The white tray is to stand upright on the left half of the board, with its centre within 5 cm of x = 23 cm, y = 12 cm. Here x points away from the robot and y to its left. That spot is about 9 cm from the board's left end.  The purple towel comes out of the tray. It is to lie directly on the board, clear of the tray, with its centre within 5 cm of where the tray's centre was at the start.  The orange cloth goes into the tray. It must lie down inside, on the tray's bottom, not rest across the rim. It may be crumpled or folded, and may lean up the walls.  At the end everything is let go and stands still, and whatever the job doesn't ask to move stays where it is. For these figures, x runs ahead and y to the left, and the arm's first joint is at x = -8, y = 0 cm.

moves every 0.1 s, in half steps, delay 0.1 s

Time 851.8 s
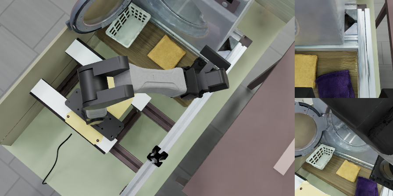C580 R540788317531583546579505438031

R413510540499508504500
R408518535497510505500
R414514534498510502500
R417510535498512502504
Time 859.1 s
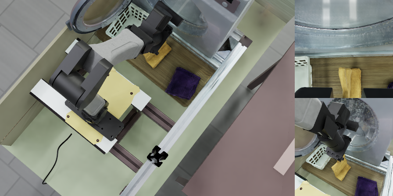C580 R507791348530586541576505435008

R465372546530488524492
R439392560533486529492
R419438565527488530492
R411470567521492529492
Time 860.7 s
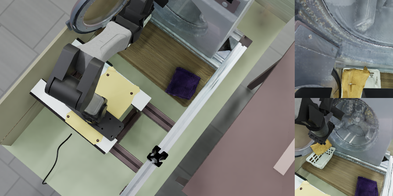C580 R485783372503571570576543452008

R500586464487502510492
R506584463489502508492
R496572460487500508492
R484566466487498508492
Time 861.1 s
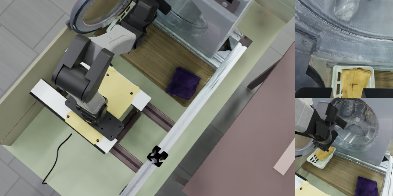C580 R488791370504572569575544450008

R480562475489498508492
R478564477489498508492
R476564473487500508492
R476560473487500508492
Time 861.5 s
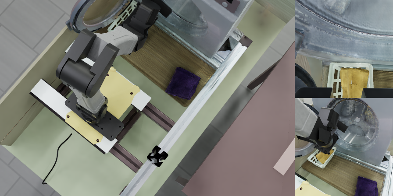C580 R488795370503572570575544451008

R476558473487500508492
R476558473487500508492
R474558474487500508492
R476552473489500506492
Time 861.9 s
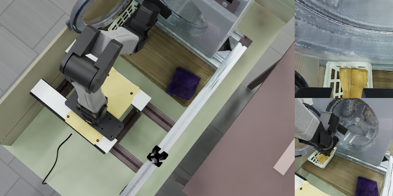C580 R488798371503572569575544451008

R476544473489500506492
R476540473487500506492
R478538473487500506492
R478538473487500506492
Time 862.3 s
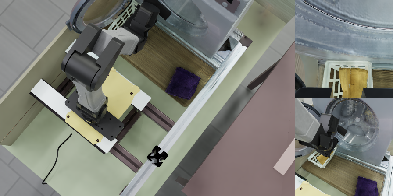C580 R488799371503572570575544451008

R480538473487502506492
R482534477489502506492
R490520485494502503492
R497508494
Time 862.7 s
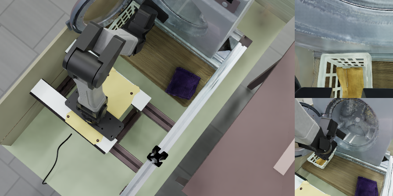C580 R485803368501575566575544450008

R497504496
R497504496
R498504498
R498502498
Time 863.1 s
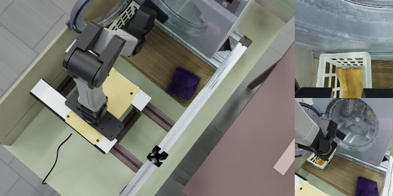C580 R485804367501575566574544449008

hold
hold
hold
hold
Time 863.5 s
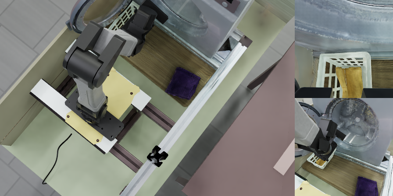C580 R485804367501575566574544449008

hold
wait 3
R500500500500500500516
R500500500500500500516
R500500500500500500515
